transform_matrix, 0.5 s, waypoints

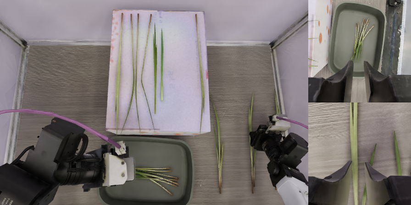R 345 -433 30, 69 -6 -73, -9 -100 -1, 22. L 241 73 328, -7 -73 -68, -98 -7 17, 17. Camera 298 -5 851, 21 -2 -98, -1 -100 2
right matrix: 0.722 -0.093 0.686 0.345 -0.073 -0.996 -0.059 -0.433 0.689 -0.007 -0.725 0.030; gripper: 0.022
left matrix: 0.172 -0.983 -0.065 0.241 -0.678 -0.070 -0.732 0.073 0.715 0.170 -0.678 0.328; gripper: 0.017

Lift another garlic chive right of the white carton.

right matrix: 0.716 -0.084 0.693 0.343 -0.065 -0.996 -0.054 -0.428 0.695 -0.007 -0.719 0.013
